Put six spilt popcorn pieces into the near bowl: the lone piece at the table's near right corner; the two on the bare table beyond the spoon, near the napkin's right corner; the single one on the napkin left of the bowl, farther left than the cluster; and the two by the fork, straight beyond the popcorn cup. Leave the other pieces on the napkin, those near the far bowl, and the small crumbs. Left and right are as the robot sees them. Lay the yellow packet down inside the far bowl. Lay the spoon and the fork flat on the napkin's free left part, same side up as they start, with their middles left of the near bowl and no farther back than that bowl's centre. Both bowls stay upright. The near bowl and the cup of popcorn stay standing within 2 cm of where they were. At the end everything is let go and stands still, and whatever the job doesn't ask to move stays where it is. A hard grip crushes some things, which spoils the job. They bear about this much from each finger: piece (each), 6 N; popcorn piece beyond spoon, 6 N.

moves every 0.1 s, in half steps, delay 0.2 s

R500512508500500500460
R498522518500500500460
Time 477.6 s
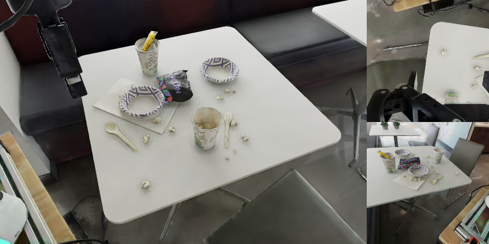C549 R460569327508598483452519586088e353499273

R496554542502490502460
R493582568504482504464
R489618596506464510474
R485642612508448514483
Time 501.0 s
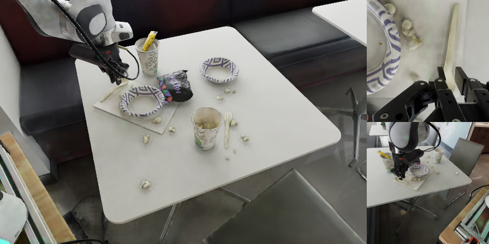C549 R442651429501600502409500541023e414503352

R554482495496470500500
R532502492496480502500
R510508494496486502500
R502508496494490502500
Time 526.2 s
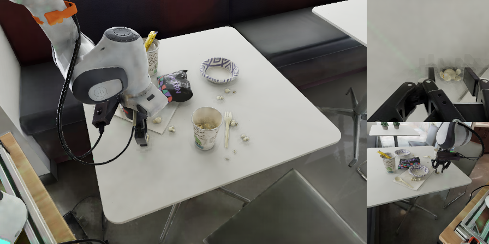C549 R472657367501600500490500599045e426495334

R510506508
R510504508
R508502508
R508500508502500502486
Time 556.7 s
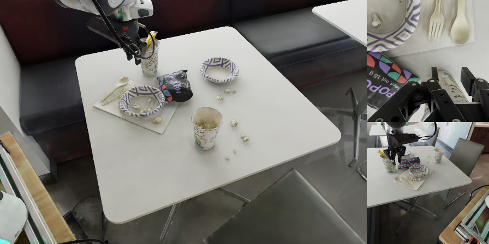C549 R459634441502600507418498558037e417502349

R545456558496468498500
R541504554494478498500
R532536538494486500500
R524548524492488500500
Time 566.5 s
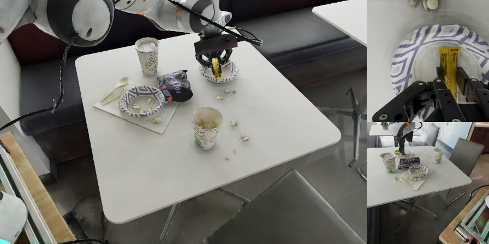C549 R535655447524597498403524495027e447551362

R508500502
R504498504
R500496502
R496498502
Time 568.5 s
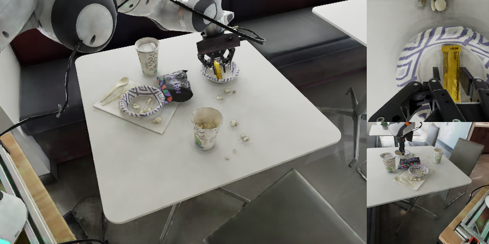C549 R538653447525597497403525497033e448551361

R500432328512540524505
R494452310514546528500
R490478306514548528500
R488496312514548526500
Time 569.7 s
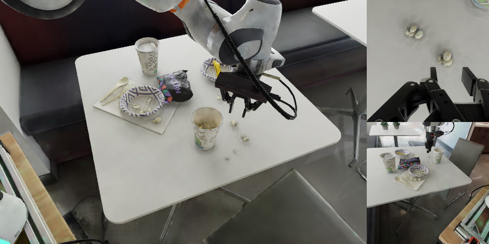C549 R545649386499600497410500544040e456523337

R500492500508498496500
R502490500508500496500
R502490498508500496500
R502490496508500496500
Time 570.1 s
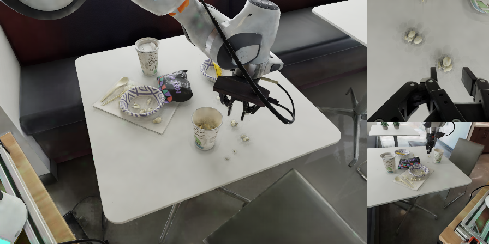C549 R544650386498600497410500543040e456523337

R500492494506500498500
R500492494
R500496496
hold
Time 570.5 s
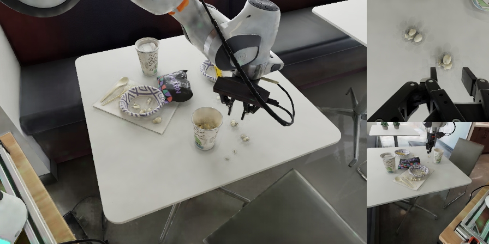C549 R544649386499600500410499544040e456522336

hold
hold
hold
hold
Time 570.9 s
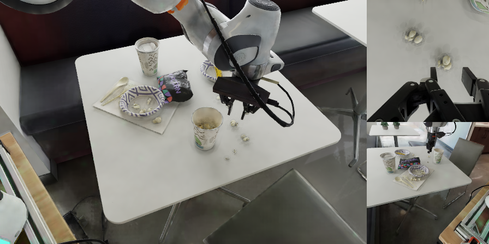C549 R544649385499600501410499544040e456521335

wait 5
R502518502
R502534502
R502548502
R504558502
R506552502
R508542504
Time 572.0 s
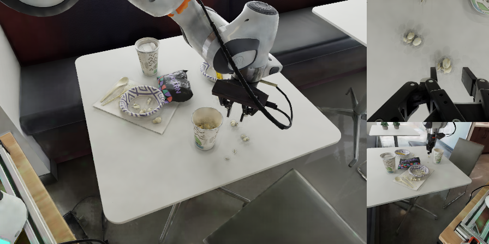C549 R543652385499600500410499543040e456522336

R510528506
R512520506
R512512508
R512510508
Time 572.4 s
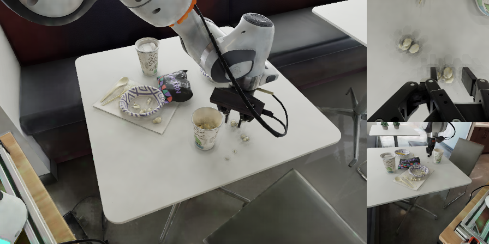C549 R543658384499600500410499543040e458525337

R512508508
R512508508
R512508506500500498484
R510508506500500498484
R510508506500500498487
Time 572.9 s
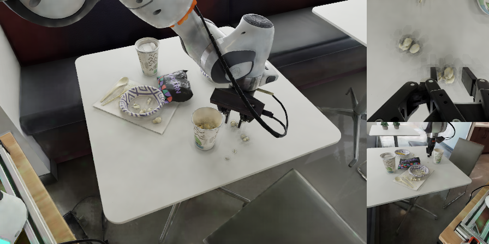C549 R543658385499600500410499543038e458525337

R506508504
R502494500
R496482496
R496464496
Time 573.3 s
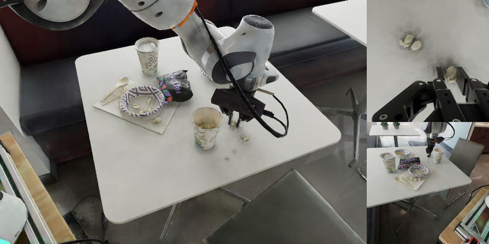C549 R544659385500600500410500543024e458526337

R494450496
R494442496
R490438496
R486448492
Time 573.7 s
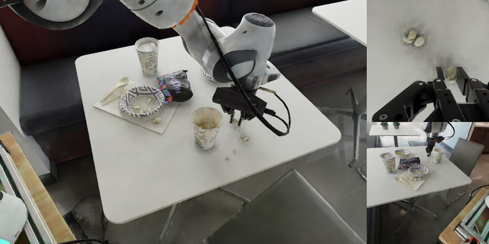C549 R546657386501600501410501543024e458526337

R480458490498500506500
R478468488496500508500
R476474486496500508500
R476478486496500508500
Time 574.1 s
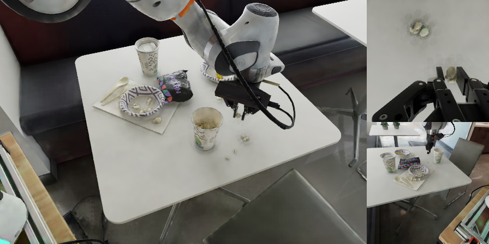C549 R547652387503600502410502543024e457524337

R478480486496500506500
R478480486496500506500
R478480488496500506500
R480480488
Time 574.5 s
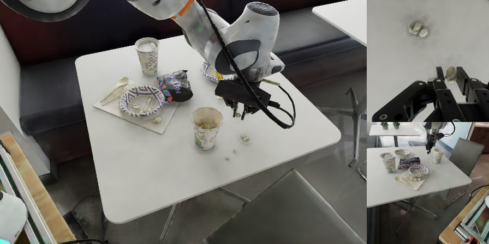C549 R547652387502600501410501543024e457523337

R484484490
R488492492
R490500494
R494504496
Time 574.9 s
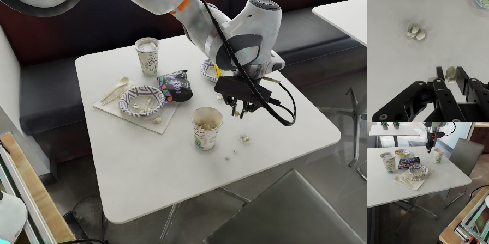C549 R545649386500600500410500543024e456522336

R498504498
hold
R506500502
R506500502
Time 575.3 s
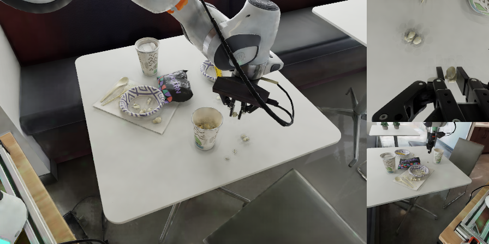C549 R544649385499600500410499543024e455521336

R506500502
R506500502
R506500502
R506500502
R506502502
R506502502
R504502502
R504502502
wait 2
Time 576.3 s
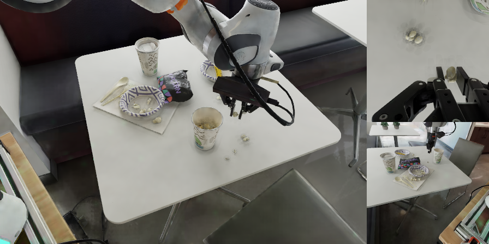C549 R544649385500600500410500543024e455521336

hold
R488498504
R476494508
R440482519500506500500
R404472527500512500500
R358462536500524500500
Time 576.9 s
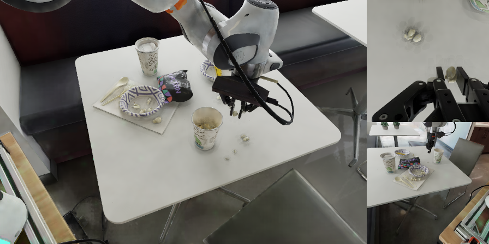C549 R543649386500600500410500544024e454520336

R326454540500534500500
R302454540500544502500
R292458536500550502500
R292468534502556502500
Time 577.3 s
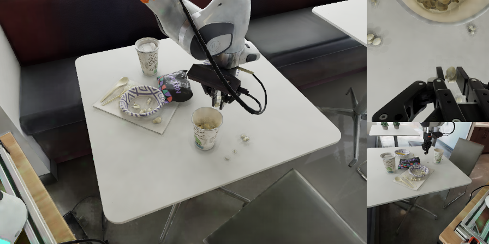C549 R527646395501600500416501554024e446513339

R294476532502558500500
R300490530502556500500
R306502530502554502500
R330518526502546502500
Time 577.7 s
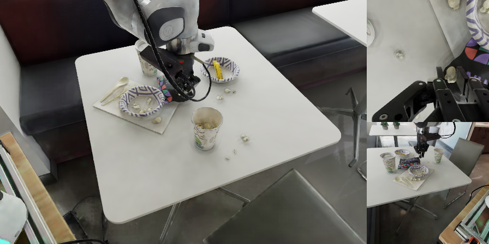C549 R497643404501600499433501574024e432503341

R354530520502538502500
R396538511502526502500
R430544505502518502500
R462540500502512502500
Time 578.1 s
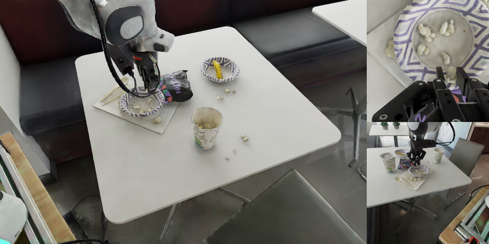C549 R472647410501600499450501587024e422499343

R482538500502508502500
R492532500
R496528502
R496520502
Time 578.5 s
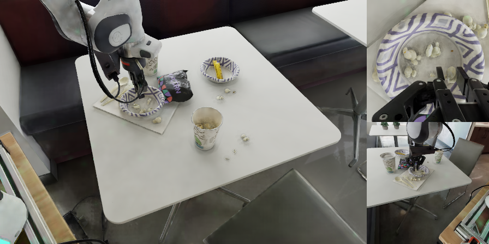C549 R465651410501600500455501589024e420500346

R496516504
R496512504
R496512504
R496510506
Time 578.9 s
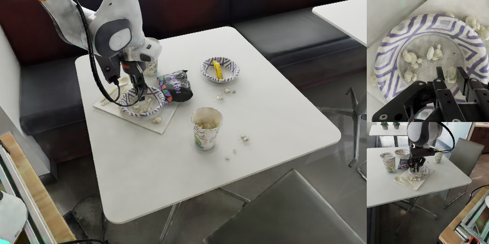C549 R465654410501600500455501589024e421501347

R496510506
R496508506502502502511
R496508506502502502511
R496508504500502502508
R496506504
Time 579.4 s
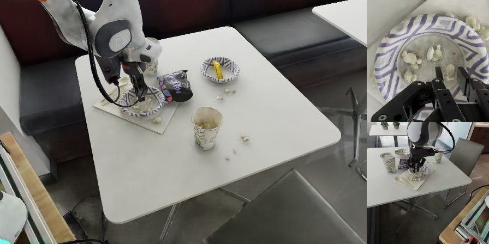C549 R465654410501600500456501590031e421502347

R498502504
R500500504
R502498504
hold
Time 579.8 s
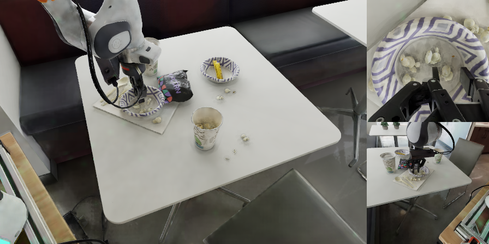C549 R464655410501600500457500590035e421502348

hold
hold
hold
hold
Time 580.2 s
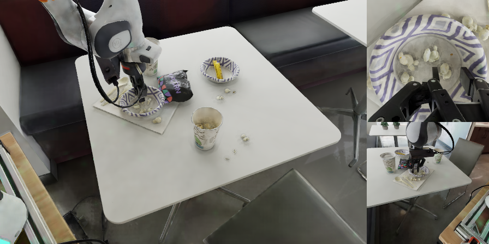C549 R464655411501600500456500590035e421502348

R500486496
R502472496
R520438488500502502500
R534404476500506502500
R572374455500512502500
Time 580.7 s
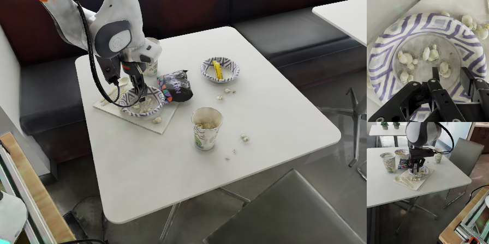C549 R465654411501600501456500590035e421502347

R601358437500518502500
R627366419500522502500
R641380412498526502500
R649406408498528502500
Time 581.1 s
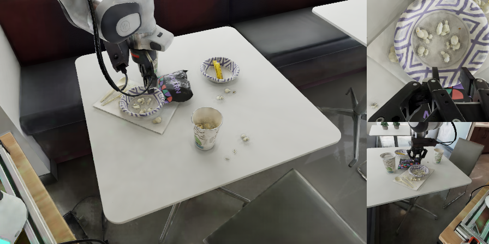C549 R476640408501600501462500592035e420497340

R653428410498530504500
R657450412498532504500
R663466416498532504500
R669490418498532502500
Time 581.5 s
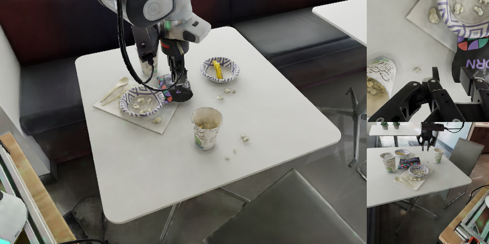C549 R500626394501600501476499597035e424494332

R673512422498530502500
R673544424496528502500
R671568428496526504500
R647598440496524504500
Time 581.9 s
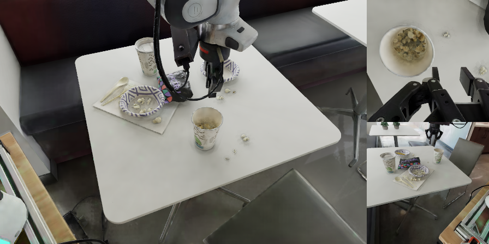C549 R525622381502600502492498600035e432498332

R627620451496520504500
R588622469496514504500
R560616485498508502500
R538586498
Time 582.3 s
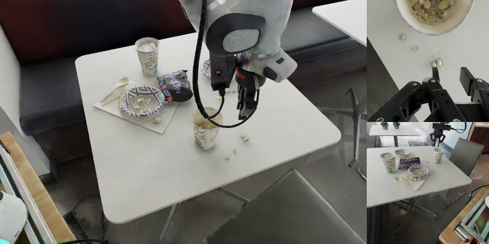C549 R545635371501600501504499600035e445510336

R526560504
R522530506
R518510504
R516500500
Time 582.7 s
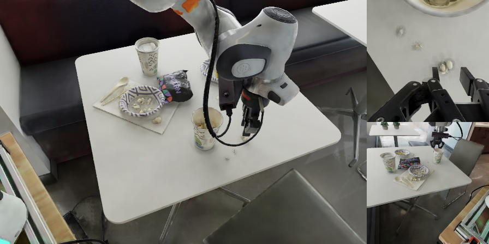C549 R549649370499600499506501600035e453520339

R512498498
R510500496
R508500496
R508500496
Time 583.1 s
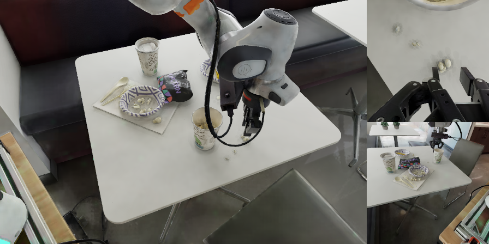C549 R550649370499600499505501600035e453521339

R506500498
hold
hold
hold
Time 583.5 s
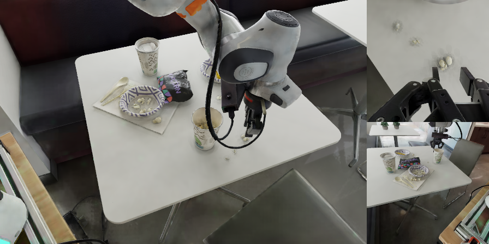C549 R551649370500600501507499600035e454521339

hold
hold
hold
R498516498
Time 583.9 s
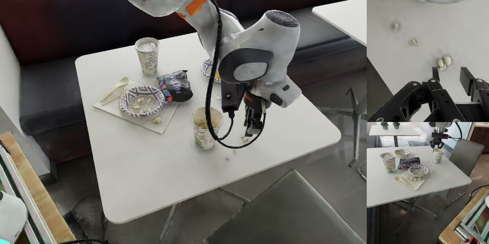C549 R551649370500600501506499600035e454521339

R498532498
R498546498
R500556498
R500550498
R504538498
R506524500
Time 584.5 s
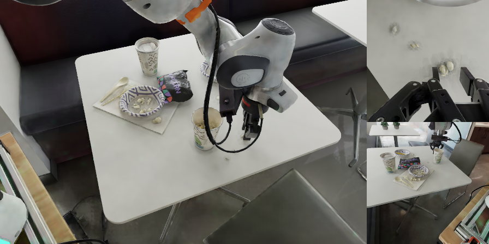C549 R550655370500600500506500600035e455524339

R506516502
R506508502
R504506504
R504506502
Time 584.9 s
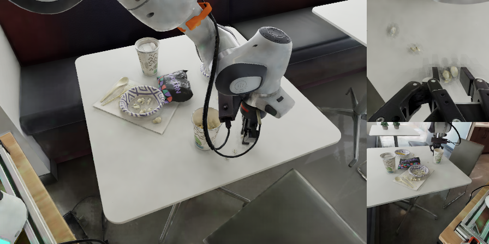C549 R550658369500600499506501600035e456526340

R502506502
R502506502502502500485
R502504502502502500485
R502504502502502500489
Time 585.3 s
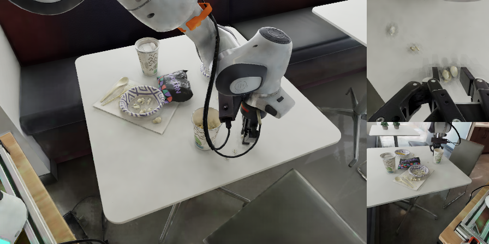C549 R551659370500600500506500600033e456526340

R502504502
R498492502
R494482500
R494466500
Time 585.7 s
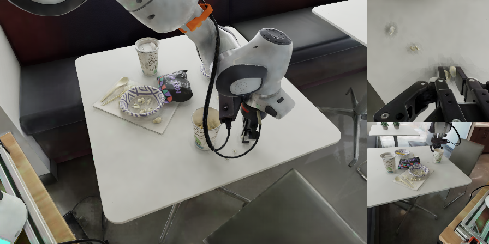C549 R551659370500600500507500600020e457526340

R494450500
R494442498
R492440496
R488448492
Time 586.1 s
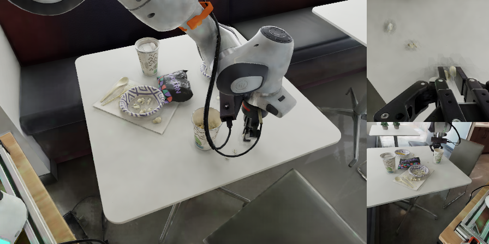C549 R552657370502600501507499600020e456526340

R482460488496500506500
R478470486496500506500
R478476484494500506500
R478478484494500506500
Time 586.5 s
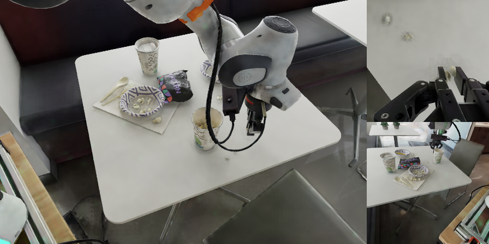C549 R554652372503600502507497600020e456524339

R476478484494500506500
R476478484494500506500
R476478484494500506500
R480480486494500506500
R482486490
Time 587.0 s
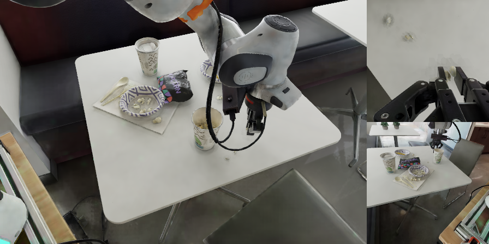C549 R553651371502600502507498600020e455523339

R486494494
R492500496
R496504498
R500504498
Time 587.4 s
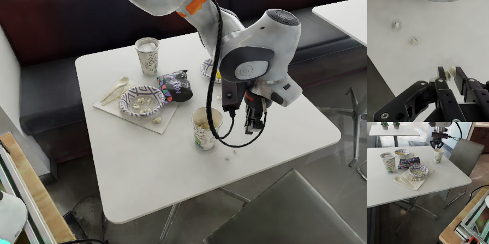C549 R551649370500600500506500600020e454521339

R504502500
R506500500
R506500502
R506500502
